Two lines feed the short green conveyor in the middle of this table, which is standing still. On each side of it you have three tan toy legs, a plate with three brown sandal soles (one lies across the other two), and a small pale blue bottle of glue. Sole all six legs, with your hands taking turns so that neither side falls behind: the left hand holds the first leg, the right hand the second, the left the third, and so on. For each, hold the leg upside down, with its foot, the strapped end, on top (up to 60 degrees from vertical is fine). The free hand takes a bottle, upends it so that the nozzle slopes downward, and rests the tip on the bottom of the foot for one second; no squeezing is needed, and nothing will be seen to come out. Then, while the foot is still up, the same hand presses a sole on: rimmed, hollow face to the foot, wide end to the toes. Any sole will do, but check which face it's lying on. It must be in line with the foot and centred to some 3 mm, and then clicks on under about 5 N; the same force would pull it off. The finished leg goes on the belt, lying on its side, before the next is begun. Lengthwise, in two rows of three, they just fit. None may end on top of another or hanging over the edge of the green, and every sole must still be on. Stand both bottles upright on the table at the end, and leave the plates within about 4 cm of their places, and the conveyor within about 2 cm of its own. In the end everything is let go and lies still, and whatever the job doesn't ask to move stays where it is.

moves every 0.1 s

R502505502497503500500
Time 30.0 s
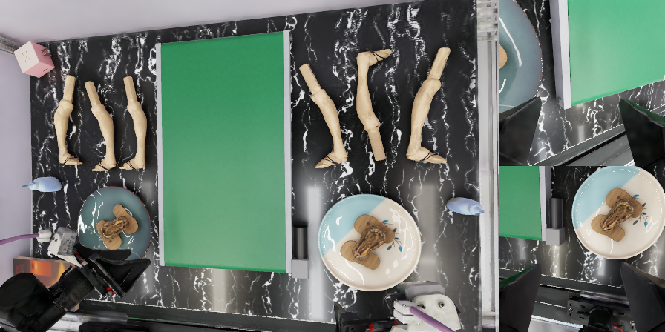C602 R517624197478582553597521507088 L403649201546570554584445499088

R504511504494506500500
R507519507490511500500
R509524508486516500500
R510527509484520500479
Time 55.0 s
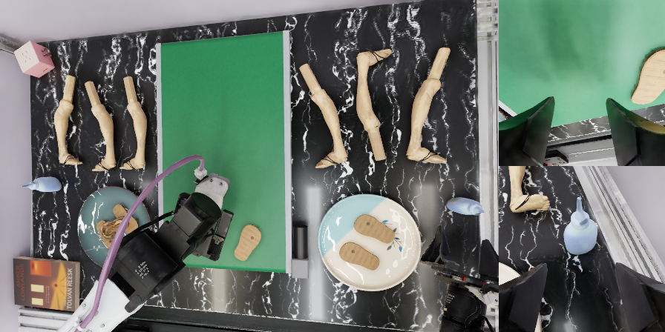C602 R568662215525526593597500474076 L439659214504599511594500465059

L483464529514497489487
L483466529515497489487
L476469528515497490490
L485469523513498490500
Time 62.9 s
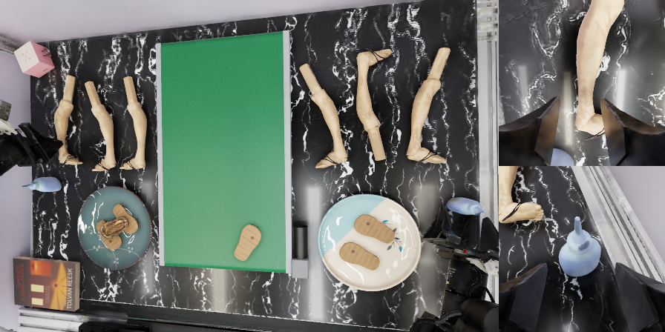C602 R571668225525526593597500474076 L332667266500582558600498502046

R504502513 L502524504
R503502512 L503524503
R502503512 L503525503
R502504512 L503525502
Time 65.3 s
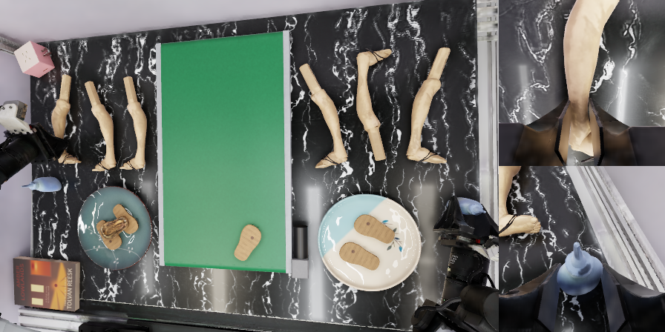C602 R572669230526525593596501473044 L332675267499582557600499502020

R499484500 L500482500
R499471499 L500470500
R500460500 L500458502
R501460500 L499451504
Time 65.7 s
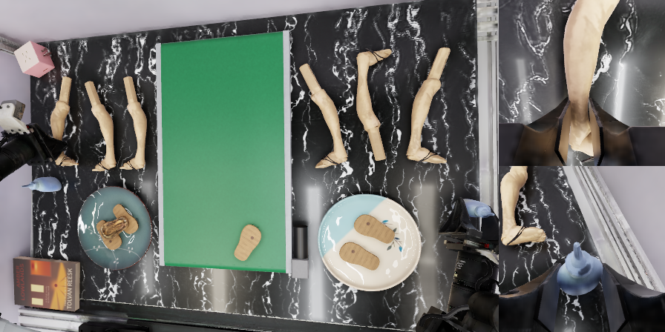C602 R572660231526524593596500473044 L333672265501585553600498502020

R500468500 L498448506504500501490
R499488498497499502490 L499456505505500501490
R498501496496500503490 L499463504505500501490
R498506497497500503490 L499469504506500501490
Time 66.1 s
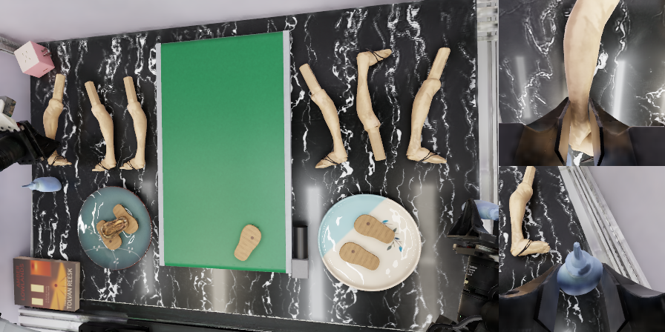C602 R572654231526525593596500473044 L333668265501586551600497502020

R499503498 L499470505506500502490
L498469508508500502490
L497469509508500502490
R500497500 L497469509508500502490
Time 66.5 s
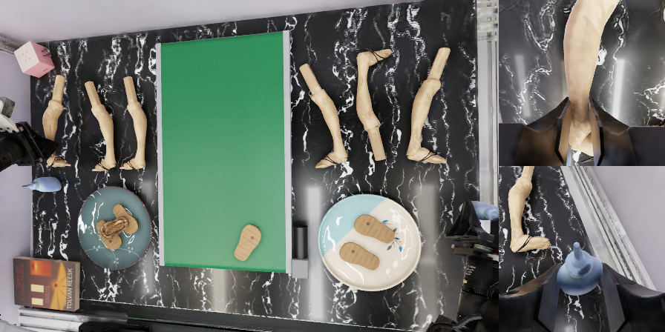C602 R572655230526526593596501473044 L333667265501586551600497502020

R500497500 L497474509507500502490
R500496500 L498484506505500501490
R500497500 L499497503
R501497500 L500506501
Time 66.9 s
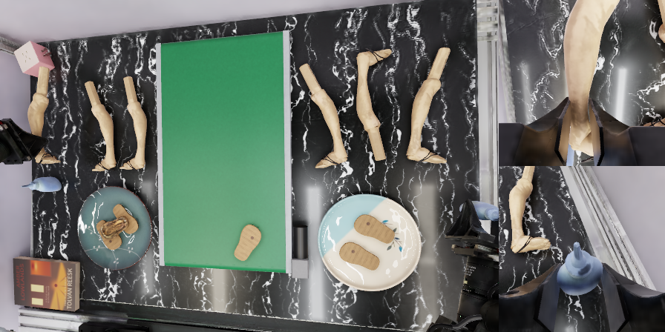C602 R572654230526526593596501473044 L332658267499582557600499502020

L500508500
L500508500
L500508500
L501508499
